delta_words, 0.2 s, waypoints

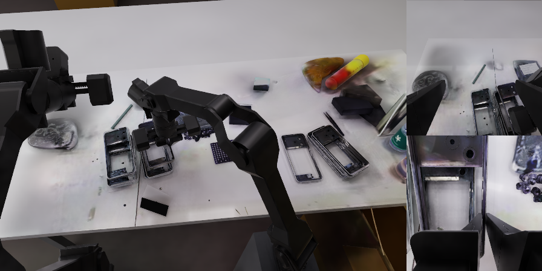R -107 659 448, -3 99 12, 94 -1 33, 3. L -289 417 431, -9 63 77, 99 1 12, 86. Camera 709, 0 81 59, 100 0 0

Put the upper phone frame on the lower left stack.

R left 6 down 11 near 15 tipleft 1 close 3 L right 0
